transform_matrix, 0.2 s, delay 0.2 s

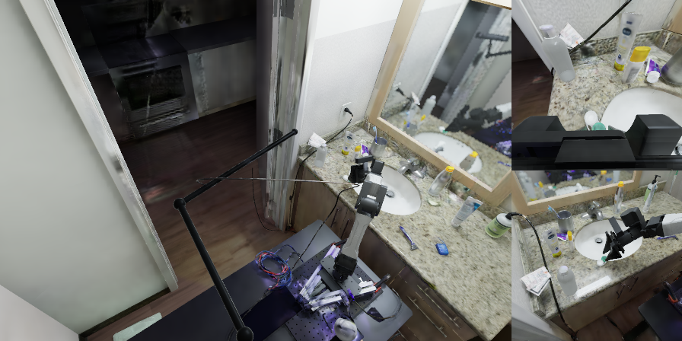R 427 342 37, 23 82 -52, 96 -29 -3, 43. Camera -613 -234 1185, 39 58 -72, 83 -56 0
matrix: 0.172 0.958 0.230 0.427 0.490 -0.285 0.824 0.342 0.855 -0.029 -0.518 0.037; gripper: 0.043

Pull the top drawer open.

matrix: 0.144 0.958 0.247 0.422 0.471 -0.286 0.834 0.318 0.870 -0.004 -0.493 0.080
